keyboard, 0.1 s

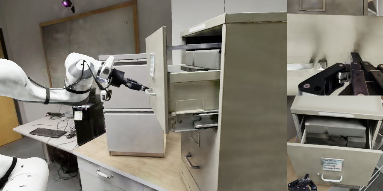R 5 155 782, 91 41 8, -9 1 100, 0. Camera 679, -1 23 97, 100 5 0

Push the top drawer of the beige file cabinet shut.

> d9 w1 x1
